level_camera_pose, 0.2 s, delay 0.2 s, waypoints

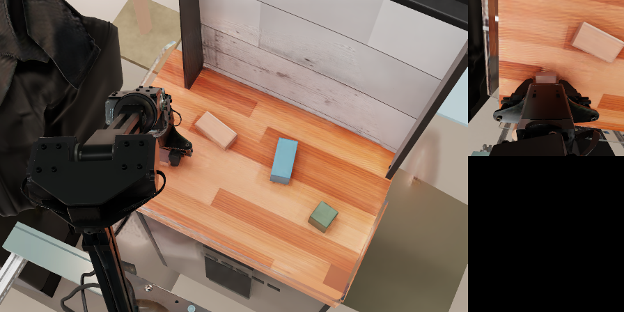R -107 866 350, 0 100 1, 96 0 -29, 41. Camera 887, 0 93 37, 100 0 0
R473717338500600501596500471041

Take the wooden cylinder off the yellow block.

R473712338500600501596500472043
